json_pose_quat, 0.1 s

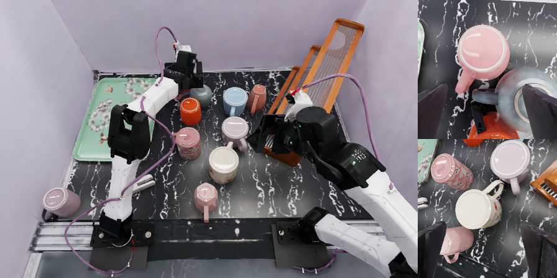R 219 -138 273, 74 42 -52, 26 -90 -36, 89. L 580 116 119, 80 8 -60, 9 -100 -2, 89. Camera -126 17 852, 51 0 -86, -1 -100 -1
{"right": {"position": [0.219, -0.138, 0.273], "rotation": [0.223, -0.872, -0.037, -0.434], "gripper": 0.089}, "left": {"position": [0.580, 0.116, 0.119], "rotation": [0.028, -0.893, -0.036, -0.448], "gripper": 0.089}}

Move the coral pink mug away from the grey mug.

{"left": {"position": [0.590, 0.116, 0.137], "rotation": [0.029, -0.881, -0.041, -0.471]}}
